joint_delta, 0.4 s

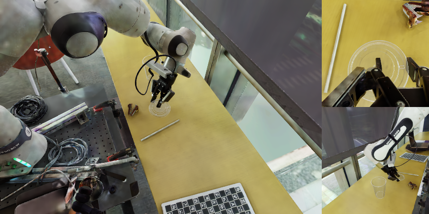R joints 5 57 10 -79 -19 95 10, 532 76 31, -57 -34 -75, -31 93 -20, 44. Camera 356 -457 756, 21 56 -80, 94 -35 0

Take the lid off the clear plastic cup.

R498521501519513503510460
